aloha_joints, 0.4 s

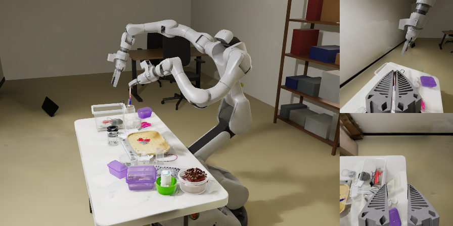R joints 63 -60 -144 -66 104 -65 11, 592 -521 278, 35 0 -94, 0 -100 1, 71. L joints 25 10 47 -117 -59 70 22, 523 -269 328, 50 -74 -46, -85 -51 -10, 6. Camera 958 1691 856, -32 -88 -34, -94 34 0
[0.432, 0.175, 0.815, -2.039, -1.032, 1.213, 0.377, 0.05, 1.107, -1.047, -2.514, -1.150, 1.815, -1.133, 0.190, 0.59]

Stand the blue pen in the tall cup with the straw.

[0.384, 0.166, 0.826, -1.946, -1.156, 1.155, 0.459, 0.00, 1.107, -1.047, -2.514, -1.150, 1.815, -1.133, 0.190, 0.60]
